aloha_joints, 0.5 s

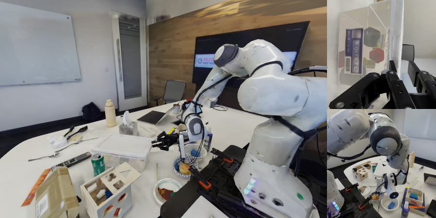R joints -49 60 25 -121 86 123 -86, 519 53 128, 53 83 -20, 16 13 98, 25. Camera -20 493 610, 68 -65 -34, -68 -73 3
[-0.858, 1.052, 0.429, -2.117, 1.497, 2.139, -1.499, 0.28]

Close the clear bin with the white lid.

[-0.878, 0.847, 0.428, -2.250, 1.460, 2.192, -1.348, 1.00]
